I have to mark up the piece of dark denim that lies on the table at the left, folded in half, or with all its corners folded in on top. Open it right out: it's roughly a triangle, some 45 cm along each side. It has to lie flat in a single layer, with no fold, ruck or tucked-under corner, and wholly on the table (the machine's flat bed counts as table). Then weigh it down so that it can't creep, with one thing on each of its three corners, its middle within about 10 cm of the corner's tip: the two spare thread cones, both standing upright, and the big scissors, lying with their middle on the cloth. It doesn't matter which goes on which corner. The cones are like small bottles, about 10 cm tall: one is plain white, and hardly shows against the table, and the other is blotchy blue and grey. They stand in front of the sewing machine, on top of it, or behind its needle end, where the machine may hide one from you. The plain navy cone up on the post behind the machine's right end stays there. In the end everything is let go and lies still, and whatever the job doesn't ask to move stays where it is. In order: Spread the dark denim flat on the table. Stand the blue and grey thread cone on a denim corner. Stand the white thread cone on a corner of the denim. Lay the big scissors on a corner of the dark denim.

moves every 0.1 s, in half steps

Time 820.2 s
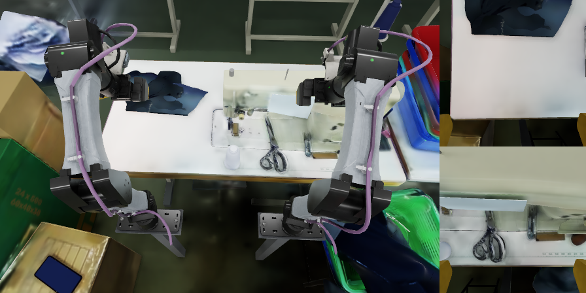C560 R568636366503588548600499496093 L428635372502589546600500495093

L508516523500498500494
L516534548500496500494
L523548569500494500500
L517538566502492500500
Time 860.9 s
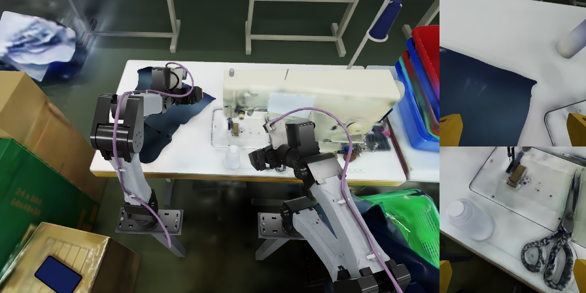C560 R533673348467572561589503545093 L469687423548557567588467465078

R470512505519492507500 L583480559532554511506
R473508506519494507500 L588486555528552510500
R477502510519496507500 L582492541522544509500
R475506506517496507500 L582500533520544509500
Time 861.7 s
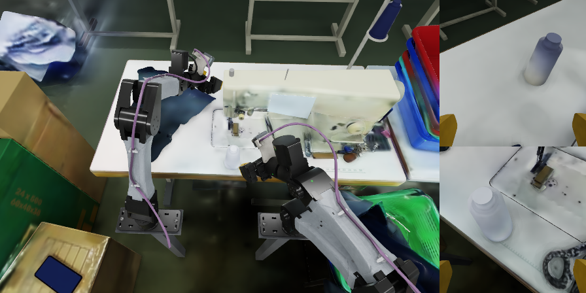C560 R525681345458565563584502555093 L491683440568548556568488428087

R477500508517498507500 L564522508508536509500
R484496511513500508500 L548522498503528508500
R488492512513502508500 L541522493501524506500
R488490514513502508500 L537522492499522506500
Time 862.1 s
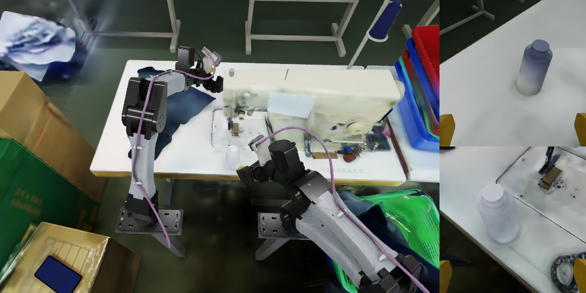C560 R523684344455564563582501558093 L498683442572548550559494420089

R487492510513500508500 L538520498501520504500
R487492510513500506500 L538522496499520504500
R489490510513502506500 L533524493496518503500
R489490510513502506500 L529522491496516503500
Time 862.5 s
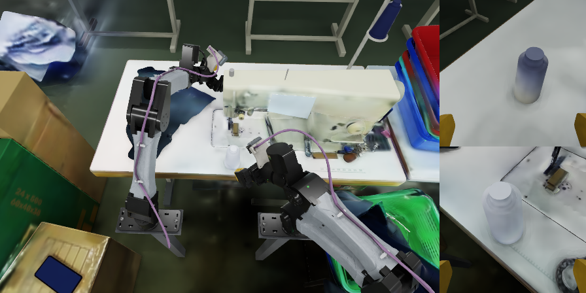C560 R521685343454562563580500559093 L502683444575548547554498416089

R490490512511502506500 L529522491496516503500
R492492511511502508500 L529522491496516503500
R492490511511502508500 L527522492496514503500
R494490511509502507500 L520522489494510501500
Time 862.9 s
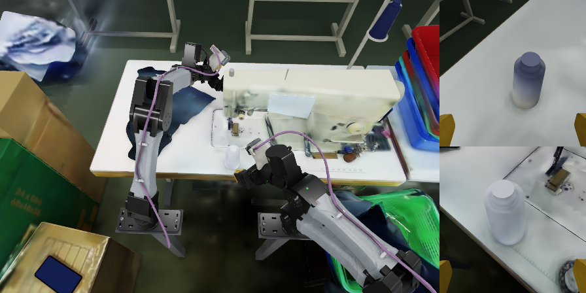C560 R521686343453562563580500560093 L504683444576548544550501413089

R494484511509504507500 L516522487492508501500
R494484511509504507500 L512522488492508499500
R494484511509504507500 L513520490492506499500
R496484513509504507500 L513522490492506499500
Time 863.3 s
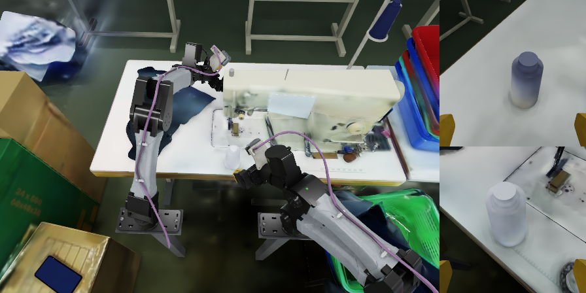C560 R520685343453560564580500560093 L505684444576548543549501413089

R498486511507504505500 L513522490492506499500
R497492507505502503500 L511518490494506499500
R499496504 L507512491496504501500
L503502495
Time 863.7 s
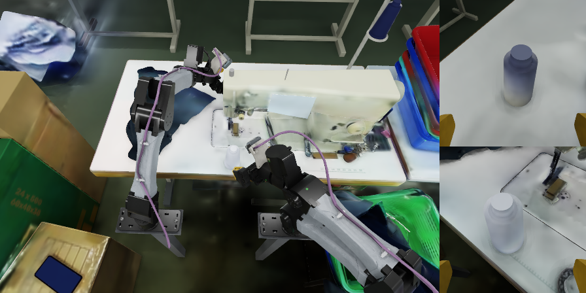C560 R520684345452558566581500559093 L506687443577549540547498412089

hold
hold
L500496502
L500496502
hold
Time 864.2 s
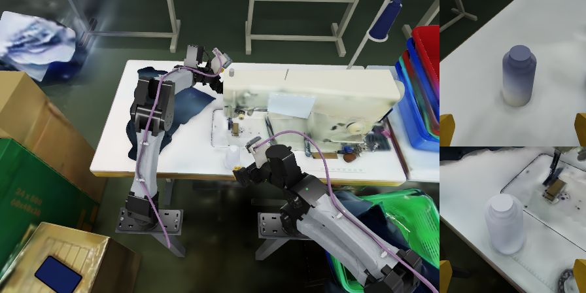C560 R520684345452557567581500559093 L506686443577549540547498412089

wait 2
R484520515 L522514511
R467538532 L546528519
R453552544 L563542526
R446546555 L569554527
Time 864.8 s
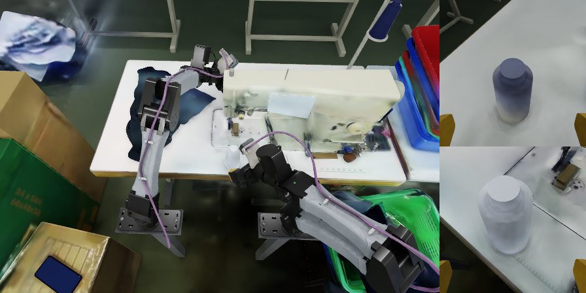C560 R516694347455564562580499560093 L514690444579549537543499410089

R440526565514502510500 L562554532496492501500
R435512571518504513500 L555548540498488500500
R449490557519502515495 L530530534498488500495
R464470542519502517495 L508518525498486500495
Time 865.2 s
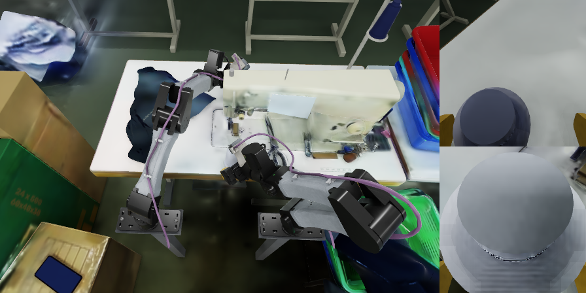C560 R510703353455566561580499560090 L525697447580549536542499409086

R477456530519502517490 L491508518498486500490
R487470518512502510490 L487502518498488500490
R494482511507502505490 L488502516498488500490
R497488509505502503490 L488502516498488500490
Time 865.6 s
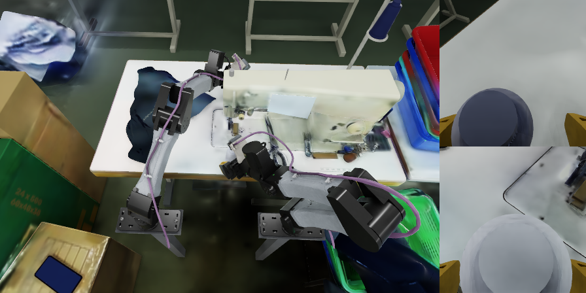C560 R508699356452559565580499560075 L524697448579549537543498410072

R497492507502502502490 L488502516500490500490
R499494504502502502490 L492500511500494500490
R498496502500502502490 L493500509502496500490
R498496502500500500490 L497498507502498500490
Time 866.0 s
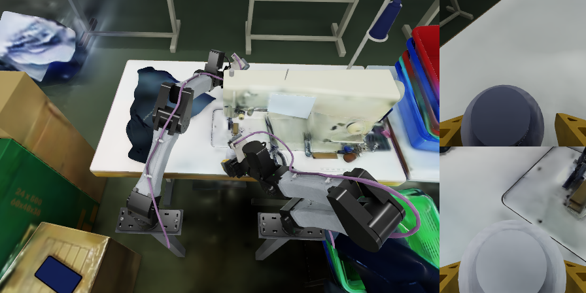C560 R508698356453558566581499559060 L524697449577550539546497411056

R498498500500500500490 L499498504502500500490
R498498500500500500490 L500498502502500500490
R498498500500500500490 L502498502502502500490
R498498500500500500490 L502498502502502500490
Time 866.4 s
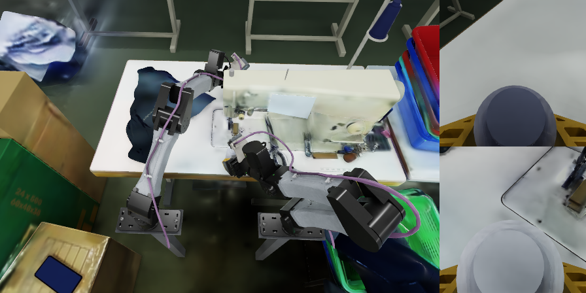C560 R508698357453558566581499559050 L524697449577550540547498412043

R498498500500500500495 L500500500502502500490
R498498500500500500495 L502500498502502500490
R498498502500500500495 L502500498502502500495
R498498502500500500505 L502500498502502500495
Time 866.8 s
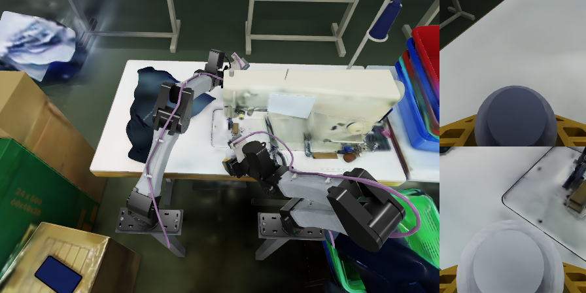C560 R508698356453558566581499559050 L524697449577550540547498412042

R498462502 L502464498502502500495
R498428502 L500430498500502500505
R500396500 L502396498
R504392497 L502366498
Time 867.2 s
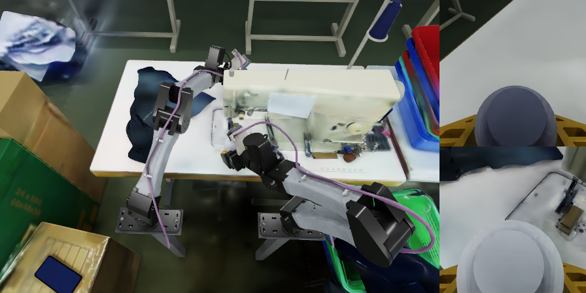C560 R506684359450553569581500559050 L524692450577550540547498412042

R510450488490500491500 L499390492
R516504483486500488500 L495424485
R517534481486500486500 L494454479
R514530484488500490500 L495458481
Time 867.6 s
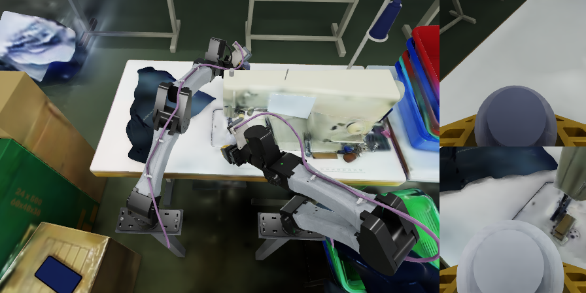C560 R506679358452556568581500558050 L524686451577550540547498412042

R509518490493500495500 L495452485
R505512493 L498448486
R503508495 L498446488
R501506496 L499446492508502497500
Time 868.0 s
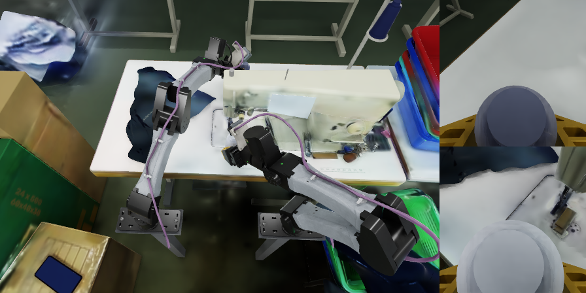C560 R507680357453558566581499558050 L524684450576552538547496412042

R502504498 L501454496508502497500
R502504498 L502480498
R502504498 L502510498
R502504498 L502526500
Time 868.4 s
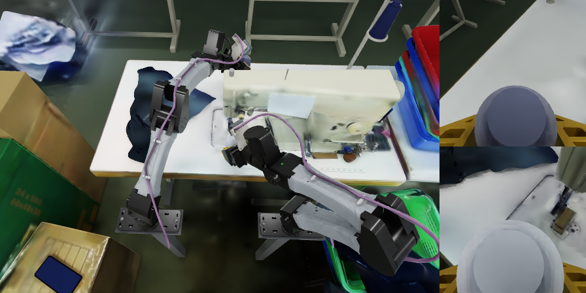C560 R507680357453558566581499558050 L524677450577549540547499411042

R502506498 L502526498
R500506498 L500526500
L500524500
L500520502
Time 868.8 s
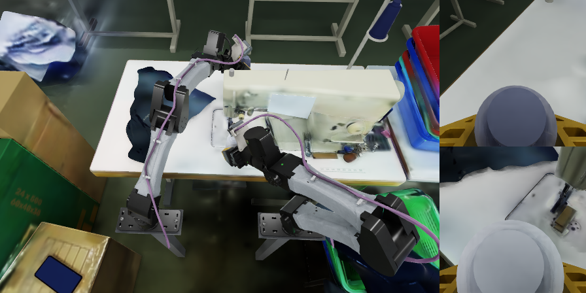C560 R507681357453558566581499558050 L524677449578549540546499411042

L500520502
L500520502
L500520502
R480500515500504500500 L473510508498490500500
R462500528500512500500 L444500515498482500500
R446494543502518500500 L416482522498472500500
R453472550509518505500 L422440531508472497500
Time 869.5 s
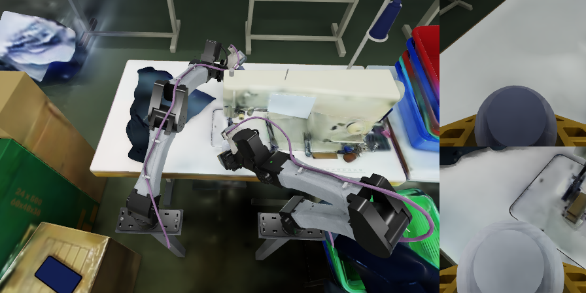C560 R503688356458566562582498557050 L517691447574556537550492414042

R450446563516522512500 L418388542519468495500
R463440557519520515500 L449370537525476492500
R453452558516520512500 L443370534523474494500
R451460559514522510500 L431384534519470495500
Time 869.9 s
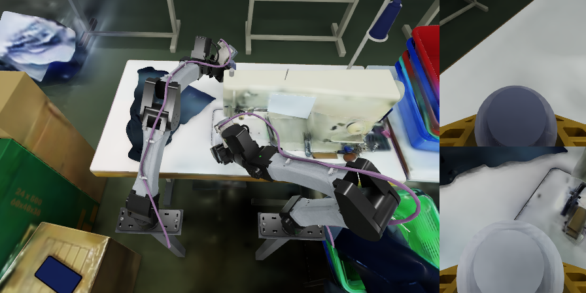C560 R498686362462564567586498551050 L509684451571554546557495418042

R452464554511520508500 L432404529513470496500
R451460561514522510500 L416408532513466496500
R454458566514524510500 L410402535515464495500
R447462573513526508500 L404396534516462497500
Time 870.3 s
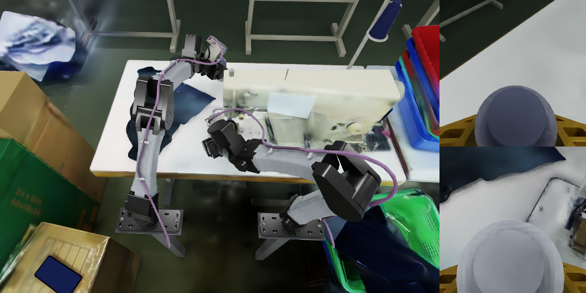C560 R492685368467563570590497544050 L498682453565555553566494425042

R457464562511522508500 L420392533518466497500
R462466565511524508500 L418390532518466497500
R467468568511524506500 L413394528516464497500
R462472579511526504500 L403396528514462498500
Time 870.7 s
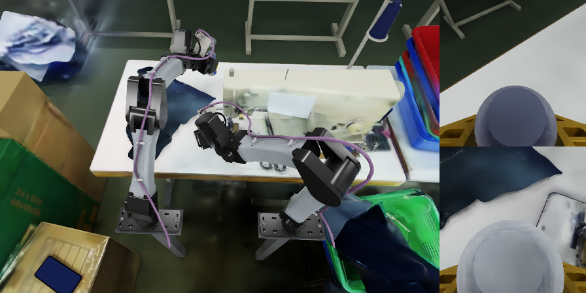C560 R485683376473561574593498536050 L487677456557554561575496434042

R472476565509522503500 L417402526514466498500
R480478566507524503500 L413404524514464498500
R487482569506526501500 L410406523514462498500
R487486579504530499500 L400404522512460498500
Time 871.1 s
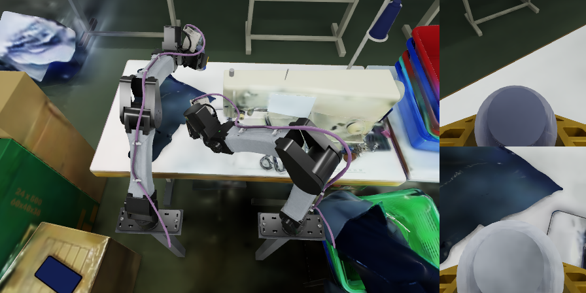C560 R479681384477558578596500528050 L475673460549554568582497443042

R498494565503526495500 L412406518512464498500
R509496569501528494500 L406410517512462500500
R516496574501530494500 L404410518512460500500
R512496587501532494500 L396408519512456500500
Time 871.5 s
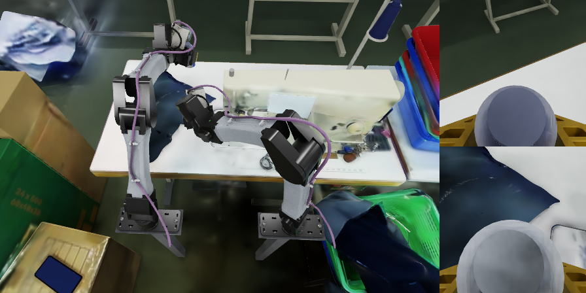C560 R477680393484558580598501519050 L463672462539555574589497455042

R515498568501526494500 L413408514514462500500
R521502564499526492500 L409412515514462500500
R523504567498526490500 L406416517514462500500
R519502582499530492500 L396418519516460499500
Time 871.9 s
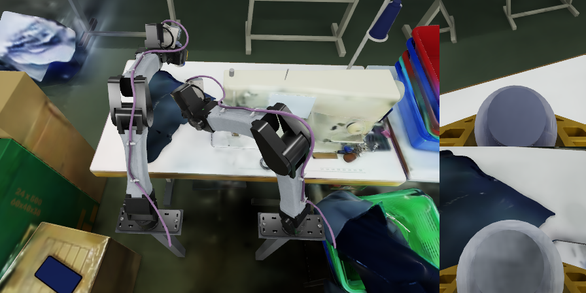C560 R476679403491558581600502509050 L452673464529556578594497467042

R523504567499526492500 L410416519516464499500
R526506563498526490500 L408428521516464499500
R526506563496526490500 L409440523518462501500
R525504577498528490500 L403452528518460501500
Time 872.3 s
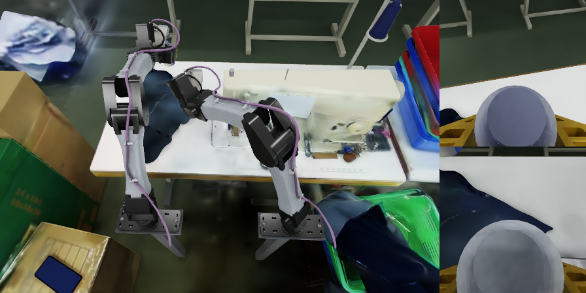C560 R475678412499557582600502500050 L441673465519556581598498478042

R529508564498524490500 L415454526518464501500
R532518560496524488500 L411474529516462501500
R532526558496524488500 L409496529514462500500
R527526566496526488500 L402514532512460500500
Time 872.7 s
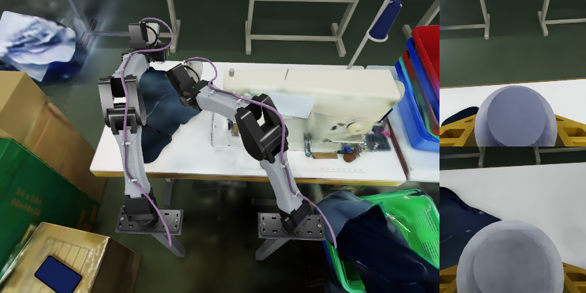C560 R475678421505557582600503492050 L431672467509553584600499490042

R529526552496522488500 L415516526510464500500
R534536545496522488500 L419528523510464500500
R533546541496520488500 L427530524512466502500
R530554546496520490500 L429538524512466502500
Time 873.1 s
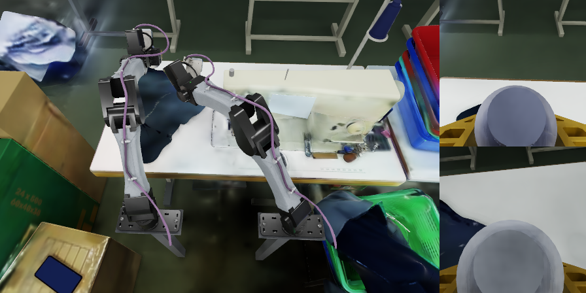C560 R475681428510558581599503486050 L422680469500554584600500501042

R531550540496518488500 L436536519510470500500
R532550525496516488500 L447538513508476501500
R531546515498512490500 L457528511510480500500
R528542512500510490500 L465520512512482502500
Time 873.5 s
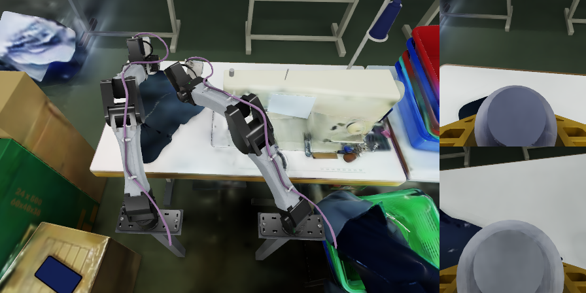C560 R475687430513559580598501483050 L419689469495555584600500506042

R528544512500510490500 L470518513512484502500
R526548512501510492500 L471514511512484502500
R525546514501510492500 L471510511512484502500
R525546514501510492500 L471504511510484500500
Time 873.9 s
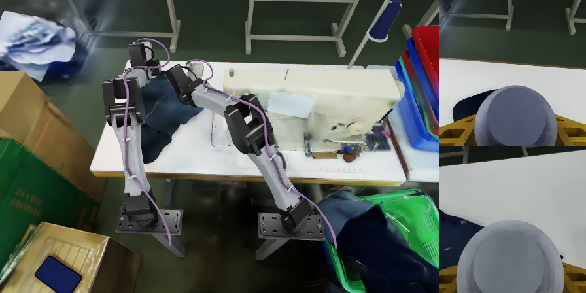C560 R476689430514559580598501482050 L418694470495554584600500506042

R525546514501510492500 L471502511510486500500
R526544512501508492500 L473506508508486501500
R526544512501508492500 L473512506508486501500
R526540512501508492500 L472512505506486501500
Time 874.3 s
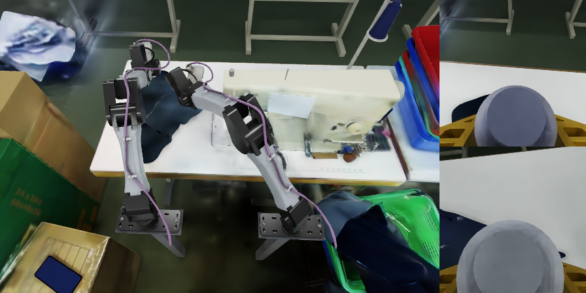C560 R476692430514559579598501482050 L418694471495551586600500506042

R525532514501508492500 L474512502504486499500
R525528514501508492500 L472512503502486500500
R525530514501508492500 L474512500502486500500
R525530514501508492500 L474512500502486500500
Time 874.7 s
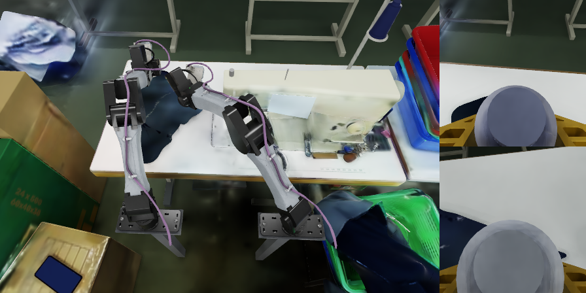C560 R476692430514559580598501482050 L418694471494550586600500507042

R525530514501508492500 L474512500502486500500
R524526512501508492500 L475512498500486500500
R517512507501506494500 L477512498500488500500
R509502503 L483512497498492500500
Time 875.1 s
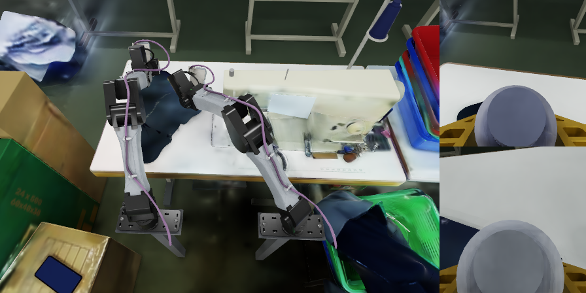C560 R479696432519558579598498478050 L416694471491548587599499511042

L489512496
L493512495
L499512494
L501512496
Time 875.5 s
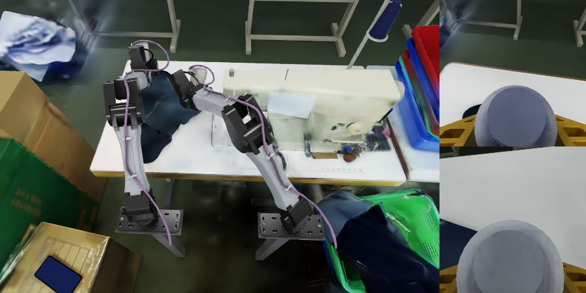C560 R479696432520557579597498478050 L415694471489548587599499513042

L501510496
L501510496
L501510496
L501510496
L501510496
L501510496
L501510496
L501510496
L501508496
L501508496
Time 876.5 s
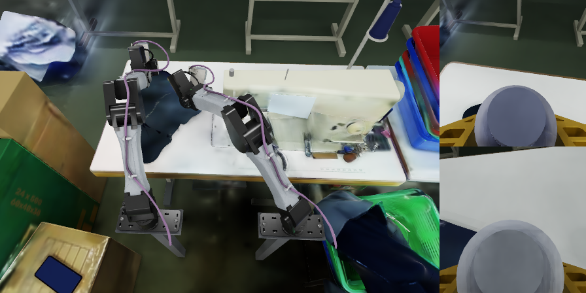C560 R479696432520557580597498477050 L415694471489548587599499513042

R500500498498498500533 L501508496496500501534
R500500498498498500533 L501508496496500501534
R498500498498498500519 L502498502500502500520
L506470511508502501500
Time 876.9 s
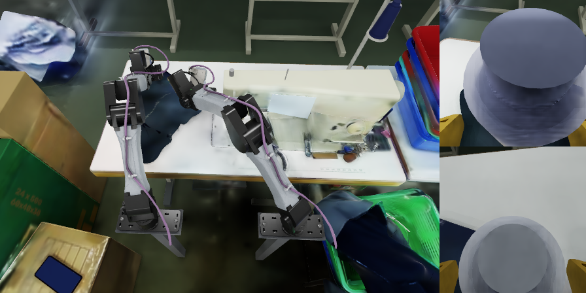C560 R479696432520558579597497478082 L414702468489555583599500514075

L507452517514502502500
L507452517514502502500
R492480477 L510442498514502502500
R488464453 L511432478514502502500
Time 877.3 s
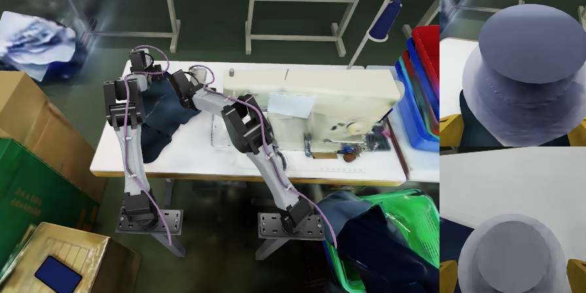C560 R479697431520558579597496478082 L414703467489556582599500514075

R484446430 L513422457512502502500
R488440437 L512408472517502503500
R483414432509502507500 L509388478523502502500
R488406429511506508500 L506386475523502504500
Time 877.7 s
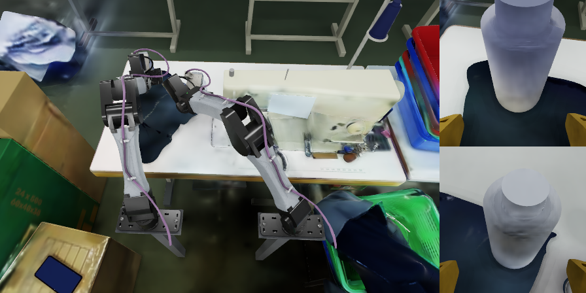C560 R476694422518561577598495481082 L415700460489557582599500514075

R499408417509508505500 L509398456519502503500
R502424435509508505500 L509410470517502503500
R513444429507506503500 L503410471517502503500
R527466419504504501500 L499410468516500501500
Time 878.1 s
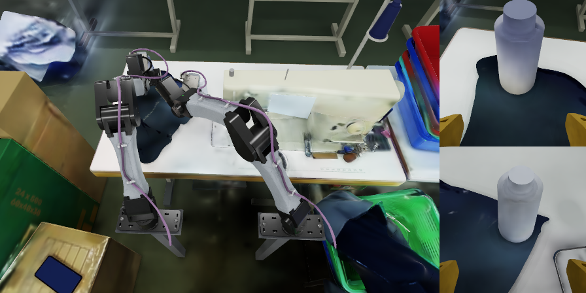C560 R475688412517561577598496482082 L416694453489556582599500514075

R535478405504502501500 L496412452512500502500
R521468430507502505500 L495416466514500502500
R514462435512500510495 L485416468512496502500
R516466437514500512495 L478424463508494501500
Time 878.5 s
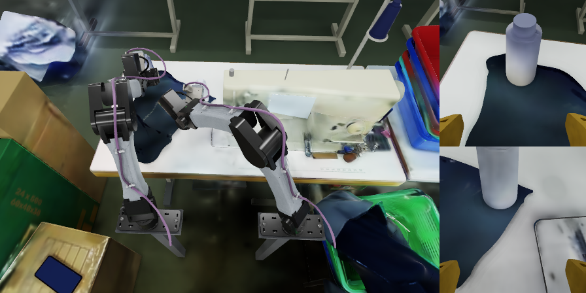C560 R479690400518564575598491485079 L415687447487554583599500515075

R525478419512500510500 L472430450502492500500
R513470441512502512500 L475438458502492500500
R513468445514502514500 L472442454500492498500
R523472444515502516500 L472450450495490497500
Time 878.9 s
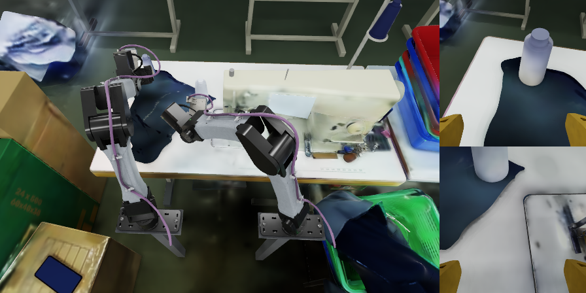C560 R483692389516565574599491488078 L411680442485554583598500519075

R539482427512500512500 L466454439491488495500
R526474447512500514500 L472456450493490497500
R529472457512500514495 L471454448495490497500
R542476459513500516495 L473458446493490495500
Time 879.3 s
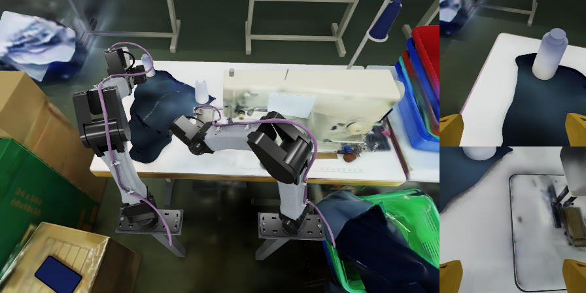C560 R489694379514565574599491490074 L406676436481557580597500523075

R560486446508498513500 L467456436491488495500
R540482459508496513500 L475460447493490495500
R540480469509494515500 L475458445495490495500
R546486472507492515500 L475460443493490495500
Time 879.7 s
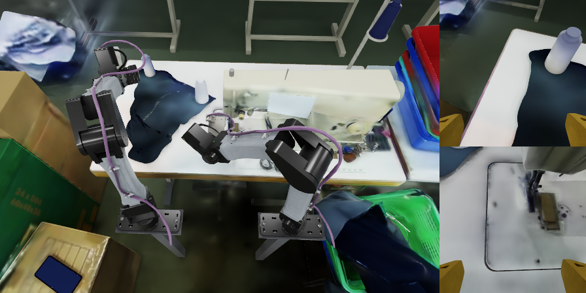C560 R498694372512566575599492492073 L401672430478560577596500528075

R569492466504490512500 L469458436491488495500
R549488478504492512500 L477460447495490495500
R553486491506492511495 L479456447495492495500
R558490495504490512495 L477454445495492495500
